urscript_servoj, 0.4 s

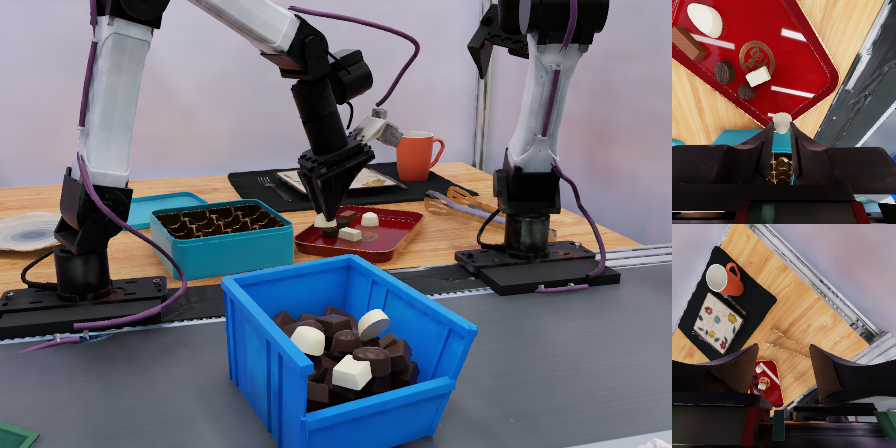R joints -17 65 73 -57 10 31, 266 -401 258, 56 -37 -74, -71 -67 -21, 84. L joints -67 105 75 -41 3 10, 143 -45 70, 7 -33 -94, -98 -21 0, 25. Camera -860 203 354, 93 -24 -29, -25 -97 0
servoj([-0.2920, 1.1368, 1.2819, -0.9954, 0.1775, 0.5324]) # right
rq_move(0) # right
servoj([-1.1700, 1.8308, 1.3056, -0.7103, 0.0593, 0.1821]) # left
rq_move(178) # left

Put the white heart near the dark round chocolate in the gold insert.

servoj([-1.0281, 1.6000, 1.1835, -0.8140, 0.1110, 0.3244]) # left
rq_move(198) # left
